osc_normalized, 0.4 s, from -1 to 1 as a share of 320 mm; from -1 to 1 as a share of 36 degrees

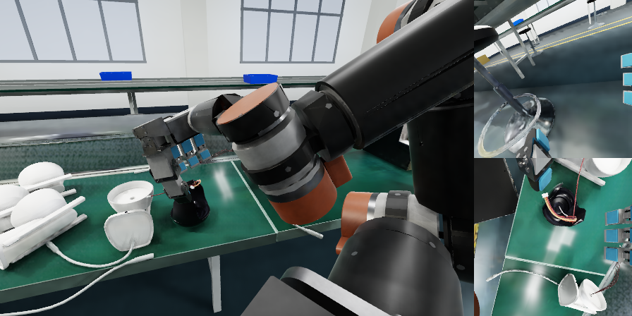R 422 -287 100, -25 -15 -96, -59 81 3, 110, tips -101 -43 147, -144 -174 141, -115 -190 139, -86 -208 136. L 458 447 -450, 87 31 -38, 31 -95 -7, 144, tips -105 36 147, -156 204 127, -127 221 126, -95 235 127. Base. Head -51 25. Camera 100 -37 335, 57 -71 -41, -78 -63 1

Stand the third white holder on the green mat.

[0.000, 0.002, 0.035, 0.000, 0.000, 0.000, -0.67, 0.000, 0.004, 0.001, -0.010, -0.013, -0.005, -0.009, -0.013, -0.004, -0.009, -0.014, -0.004, 0.000, 0.000, 0.000, 0.000, 0.000, 0.000, -0.98, 0.000, 0.000, 0.000, 0.000, 0.000, 0.000, 0.000, 0.000, 0.000, 0.000, 0.000, 0.000, 0.000, 0.000, 0.000, 0.000, 0.000]
